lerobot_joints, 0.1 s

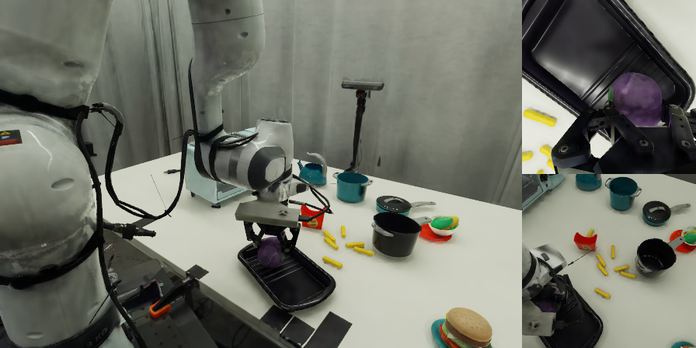R joints 2 20 7 -148 -9 168 -19, 423 86 32, -1 0 -100, -60 80 0, 58. Camera 26 -385 496, 57 73 -37, 79 -61 0
{"j1.pos": 2.0, "j2.pos": 19.5, "j3.pos": 7.2, "j4.pos": -148.2, "j5.pos": -9.0, "j6.pos": 168.3, "j7.pos": -19.1, "grip.pos": 66}

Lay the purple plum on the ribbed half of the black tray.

{"j1.pos": 0.0, "j2.pos": 14.2, "j3.pos": 9.6, "j4.pos": -149.3, "j5.pos": -6.6, "j6.pos": 162.7, "j7.pos": -21.0, "grip.pos": 95}
